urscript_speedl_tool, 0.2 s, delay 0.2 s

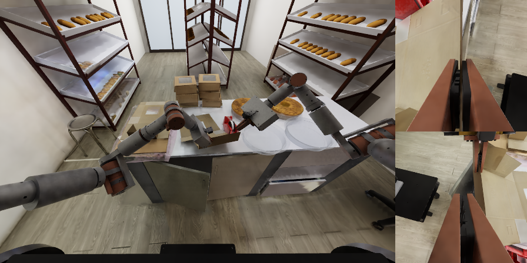R 193 425 457, -69 70 -19, -27 -1 96, 0. L 58 517 461, 54 82 19, 28 3 -96, 2. Base. Camera 684, 0 70 71, 100 0 0

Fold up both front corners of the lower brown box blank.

speedl(in_tool([-0.193, 0.010, 0.068, 0.01, 0.02, -0.08]), a=5) # right
rq_move(255) # right
speedl(in_tool([0.000, 0.000, 0.000, 0.00, 0.00, 0.00]), a=5) # left
rq_move(255) # left
set_base([0.000, 0.000, 0.01])
